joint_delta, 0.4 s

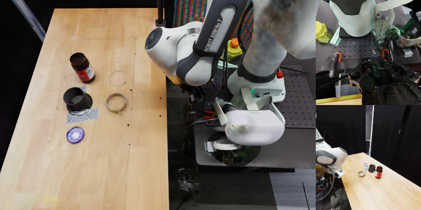R joints 22 0 -8 -166 13 135 5, 171 74 50, -56 2 -83, 4 100 0, 26. Camera 315 471 743, 4 -45 -89, -100 -7 -1

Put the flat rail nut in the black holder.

R515544520500501508477506
